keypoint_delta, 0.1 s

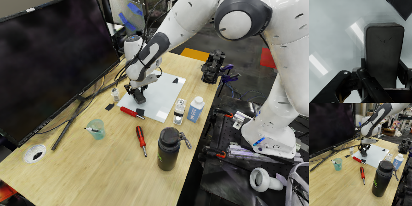R -97 681 675, -1 100 -1, -89 -2 -45, 48. Camera 717, 0 74 67, 100 0 0

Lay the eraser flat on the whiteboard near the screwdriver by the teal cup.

R488506507468500486541502520
